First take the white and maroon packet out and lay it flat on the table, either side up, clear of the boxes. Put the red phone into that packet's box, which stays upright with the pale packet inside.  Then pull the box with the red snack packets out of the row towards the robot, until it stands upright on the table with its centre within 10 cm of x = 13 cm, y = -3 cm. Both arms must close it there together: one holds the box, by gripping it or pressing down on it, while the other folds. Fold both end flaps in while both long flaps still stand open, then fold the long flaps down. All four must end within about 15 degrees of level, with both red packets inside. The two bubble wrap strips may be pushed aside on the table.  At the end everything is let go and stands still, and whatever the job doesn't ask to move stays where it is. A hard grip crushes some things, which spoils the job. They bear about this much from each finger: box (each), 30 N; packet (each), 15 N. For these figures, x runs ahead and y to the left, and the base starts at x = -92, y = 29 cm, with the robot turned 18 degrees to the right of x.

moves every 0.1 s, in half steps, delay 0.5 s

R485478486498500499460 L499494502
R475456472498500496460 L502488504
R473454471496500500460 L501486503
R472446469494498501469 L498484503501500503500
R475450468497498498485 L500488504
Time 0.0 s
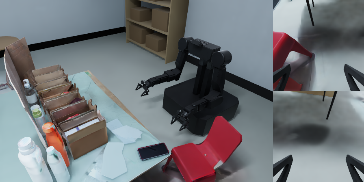C535 R504774636423551462449486585100e600753703 L578779523433555450447513584099e681753580

R465436462496498500500 L500484507
R472448469 L499488506
R478458472496500500500 L499488509503502502500
R480462468497500493500 L501488510
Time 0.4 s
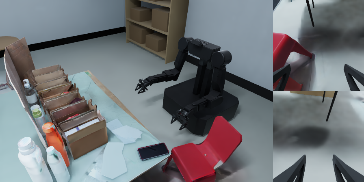C535 R499768633424553463450488585044e595752700 L578778523433555450447513584099e680753580

R467440455493498496500 L500480507
R474450462493498500500 L501488506
R480464468 L503486507503500502500
R481472467500498493500 L502484508
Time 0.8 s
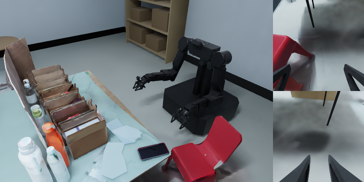C535 R493758628424553462449489585033e588750695 L578775523433555450447513584099e680753580

R468450457497498493500 L502478508
R476452464 L503486507
R483460466496498495500 L503486507503500502500
R485470467499498490500 L504484509
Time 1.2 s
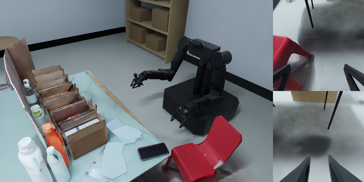C535 R488748623425553460449492586033e580747690 L577772524433555451447511584099e680753580

R471446456497498493500 L501478510
R480452464 L500484507
R485462467499498494500 L502486508503500502500
R486468465502498489500 L502482508
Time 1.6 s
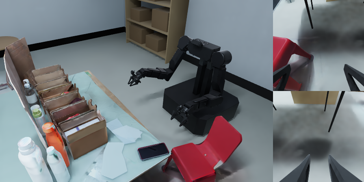C535 R482739619427555460449494586033e573742684 L577769525432555451447510584099e680753580

R476442455501498491500 L502476508
R484448462 L501482506
R489458465500498496500 L500482504503500502500
R491468466505498489500 L500480507
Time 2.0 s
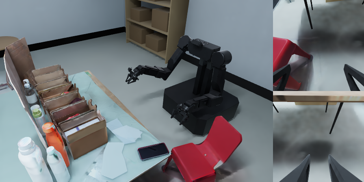C535 R477730614429557459449497586033e566737679 L577766526432556452447509585099e680753580

R483446456505498489500 L499472506502500504500
R487448464 L499480506
R490456468501498494500 L500480504
R491468469508498486500 L500478504503500502500
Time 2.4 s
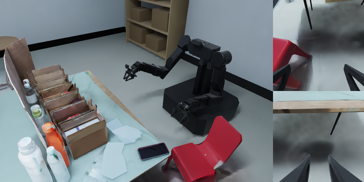C535 R473720610431560460448498586033e559729673 L578763527432556453447508585099e680753581

R485444460508498486500 L499472506
R489446465503498495500 L496476502
R493456470504498493500 L495474504501498506500
R495468471510498485500 L498474503
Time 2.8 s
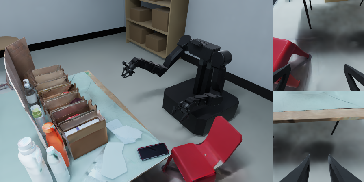C535 R470710605435565461448500586033e552721667 L578760529432557454448506585099e680753581

R487444464511498486500 L496468507
R492444467505498496500 L496474502502500504500
R494454472507500493500 L494474501
R494470472511500486500 L496474502
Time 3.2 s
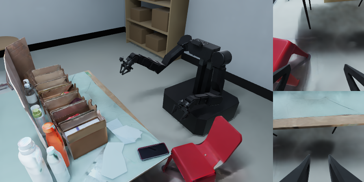C535 R467700601439570462448501585033e546709662 L578758530432558455447505585099e680753581

R487448464512498484500 L497468505502500504500
R495450471507498493500 L496474502
R495460473508498491500 L496474502
R494472472513500487500 L498474503
